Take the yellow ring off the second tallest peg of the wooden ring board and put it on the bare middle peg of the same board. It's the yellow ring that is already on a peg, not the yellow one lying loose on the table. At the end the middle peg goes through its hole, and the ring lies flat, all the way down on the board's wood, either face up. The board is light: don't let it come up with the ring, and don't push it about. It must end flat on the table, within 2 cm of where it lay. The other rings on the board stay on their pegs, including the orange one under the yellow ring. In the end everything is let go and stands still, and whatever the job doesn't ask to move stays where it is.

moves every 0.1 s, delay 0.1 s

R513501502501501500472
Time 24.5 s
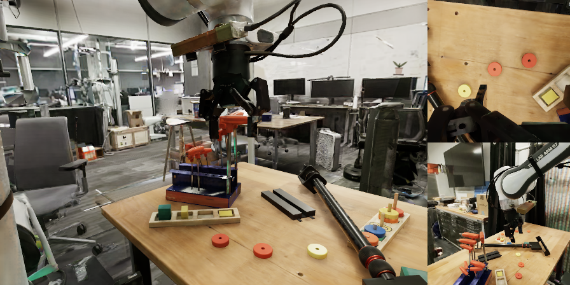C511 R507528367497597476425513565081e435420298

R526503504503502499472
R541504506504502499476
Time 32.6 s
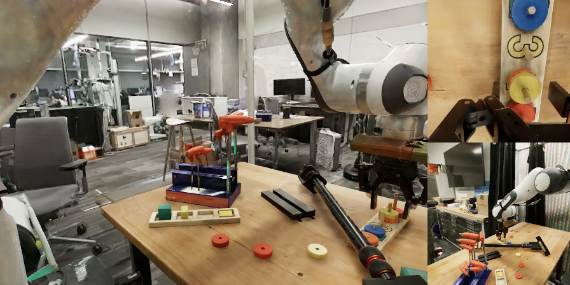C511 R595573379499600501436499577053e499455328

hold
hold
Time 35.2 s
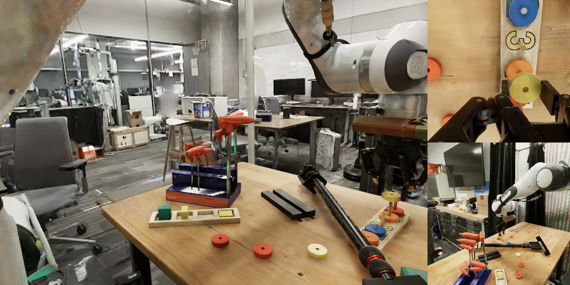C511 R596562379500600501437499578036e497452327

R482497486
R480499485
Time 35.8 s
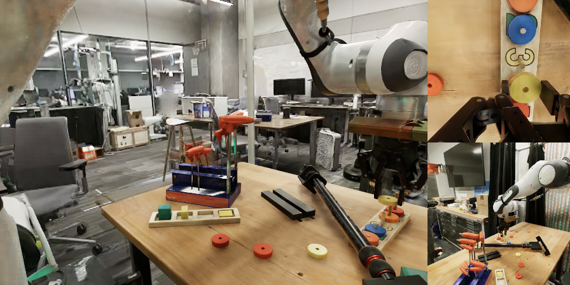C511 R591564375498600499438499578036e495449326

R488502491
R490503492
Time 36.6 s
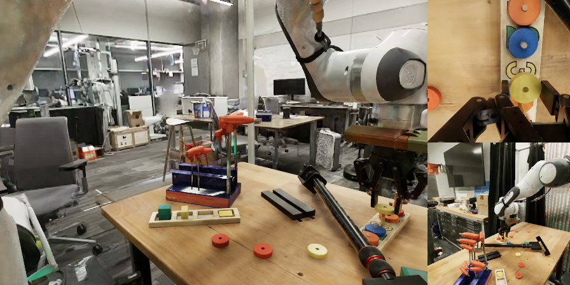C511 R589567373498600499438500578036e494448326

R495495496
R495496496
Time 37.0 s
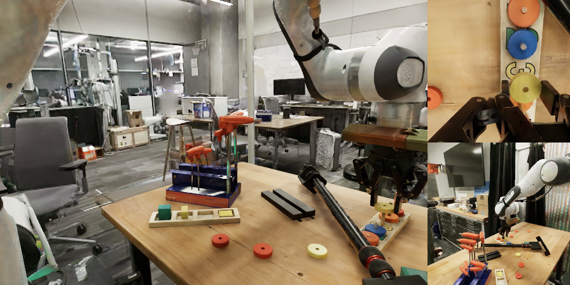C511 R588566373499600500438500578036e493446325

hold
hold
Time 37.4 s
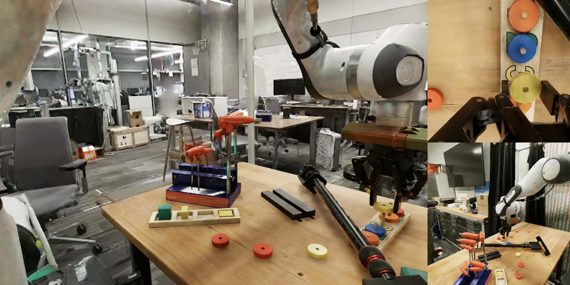C511 R587566372499600500437500578036e492445324

R502501501
R502501501
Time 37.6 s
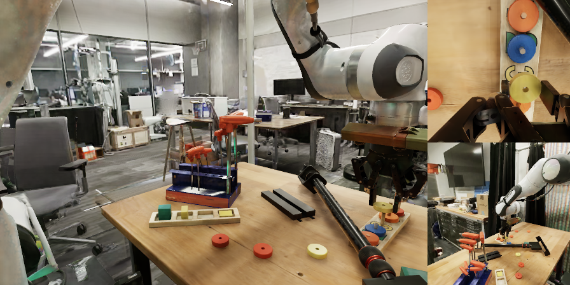C511 R587566372499600500437500578036e492445324

R502501501
R502501501
R502501501
R502501501
R502501501
R502501501
R502501501
R502501501
R502501501
R502501501
R502503502
R502505503
R501504502
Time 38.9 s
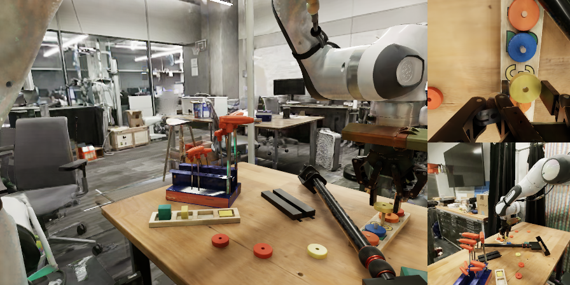C511 R588566373499600500437500578036e493446324

R501503502
hold
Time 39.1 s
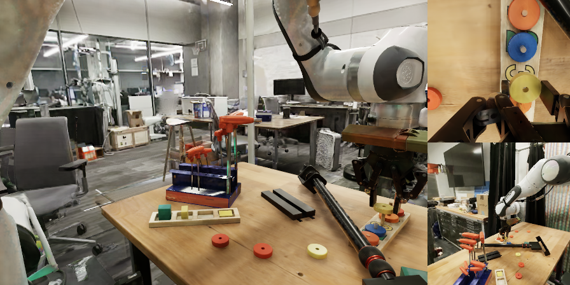C511 R588567373499600500437500577036e493446325

hold
hold
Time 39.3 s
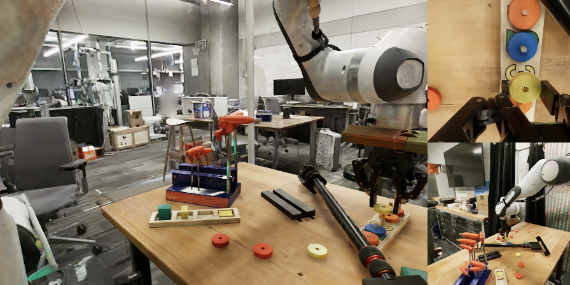C511 R588567373499600500437499577036e493446325

R500500501
R500502501
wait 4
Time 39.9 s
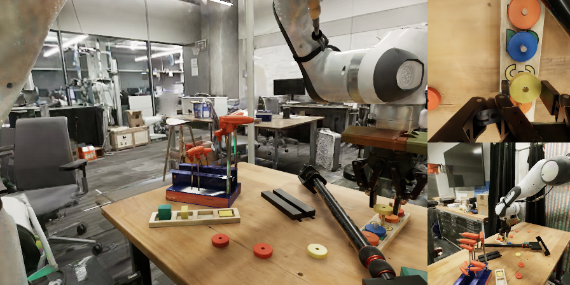C511 R588567373499600500437499577036e493446325

hold
R500501500
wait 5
R500501500
R499502500
R499503500
R499504500
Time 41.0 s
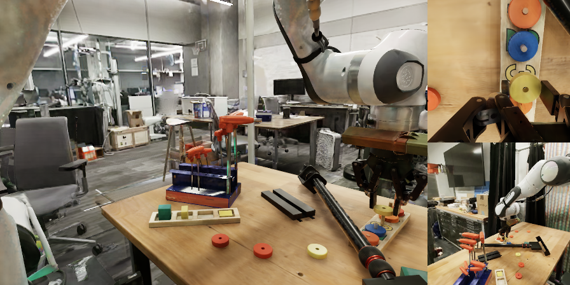C511 R588568373499600500437500577036e494447325

R499507500
R499508500
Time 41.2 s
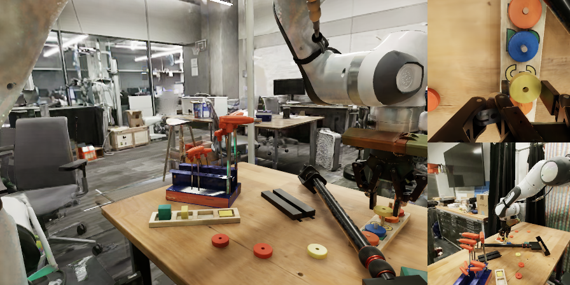C511 R588569373499600500437500577036e494447325

R499508500
R499508500
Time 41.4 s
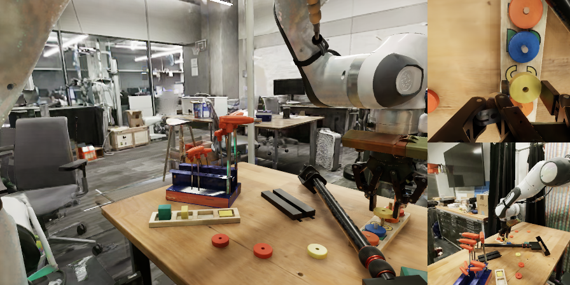C511 R588570373499600500437500577036e494448325

R499509500
R499508500
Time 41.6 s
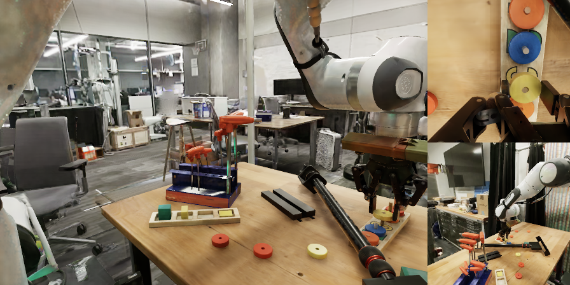C511 R588571373499600500437500577036e495448325

R499509500
R499509500
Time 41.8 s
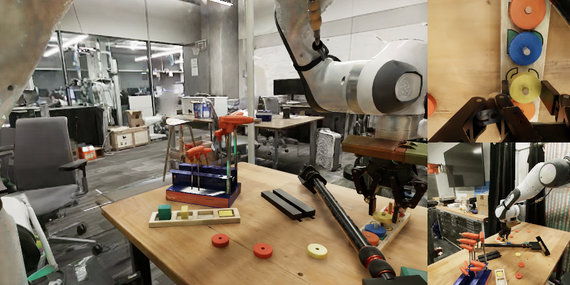C511 R588573373499600500437500577036e495449326

R499507500
R499506500
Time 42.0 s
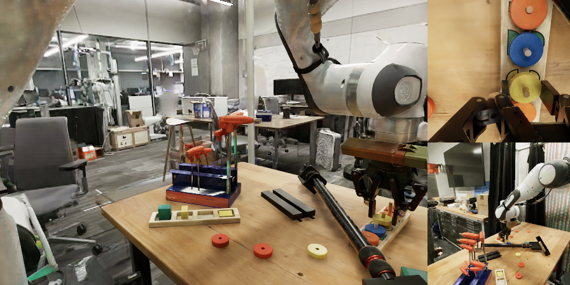C511 R588574373499600500437500577036e496449326

R499506500
R499504500
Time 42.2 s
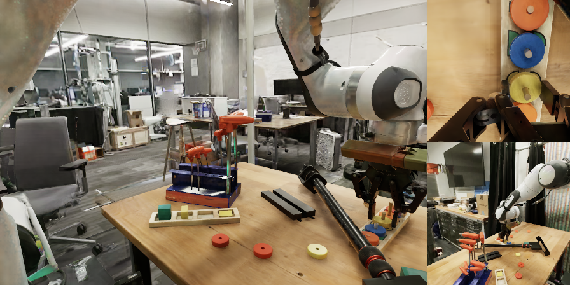C511 R588575373499600500437500577036e496450326

R499503500
hold
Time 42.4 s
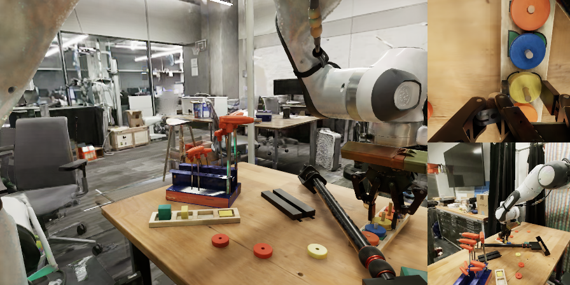C511 R588575373499600500437500577036e496450326

hold
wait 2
R499501500500500500518
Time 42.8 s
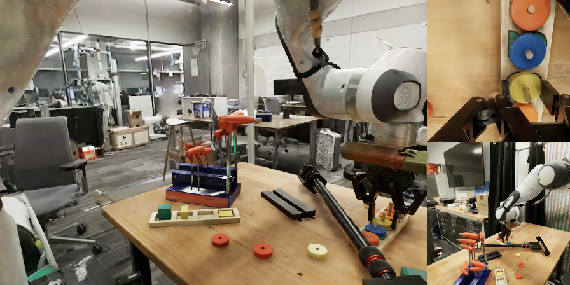C511 R588575373499600500437500577036e496450326

R499501500500500500518
R499500500500500500518
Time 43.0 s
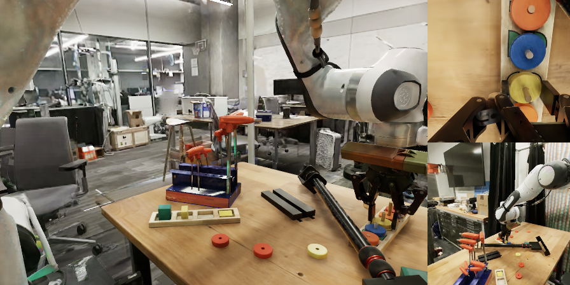C511 R588575373499600500437500577042e496450326

R499499500500500500511
R499490499
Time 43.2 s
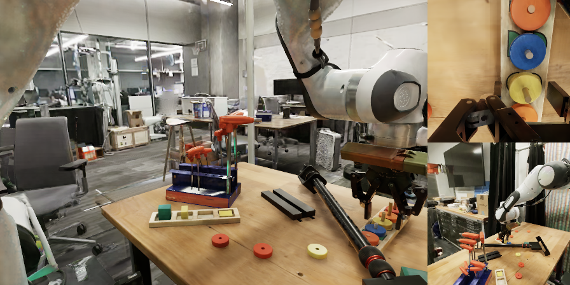C511 R588576373499600500437500577054e496450326

R500482499
R500466499
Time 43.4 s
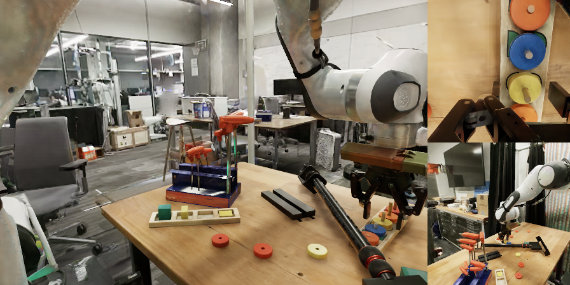C511 R588576373500600500437500577054e496450326

R499451499
R496441497
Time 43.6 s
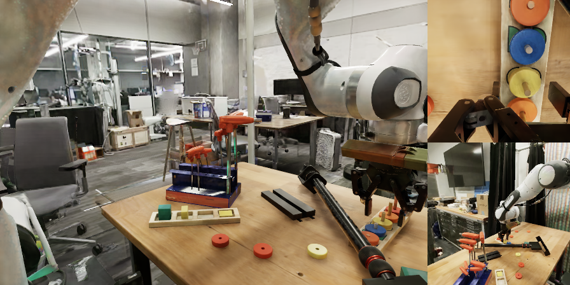C511 R589571374501600501437500577054e495448326

R493437496
R492445495
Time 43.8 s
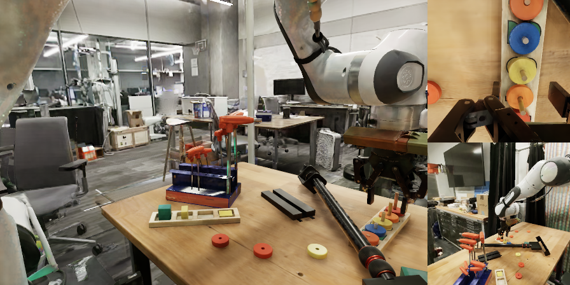C511 R590563374502600501437500577054e493445324

R491455495
R491472495
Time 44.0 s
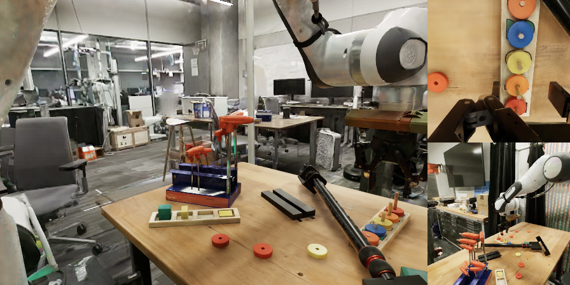C511 R590556374502600501437500578054e490443323

R492485495
R493492496
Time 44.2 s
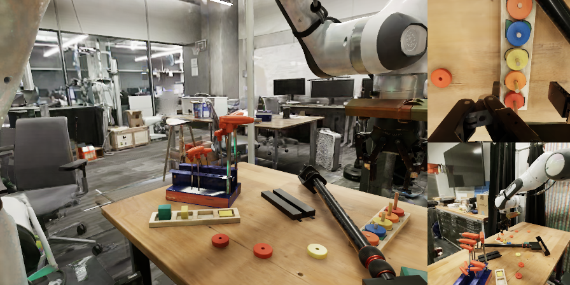C511 R590553374502600501437500578054e489442323

R493495496
R493495496
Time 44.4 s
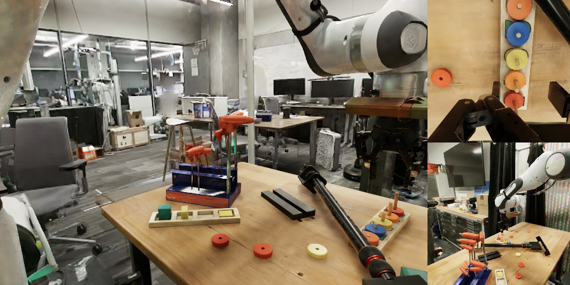C511 R589553374502600501437500578054e489442323

R493495496
R495494497
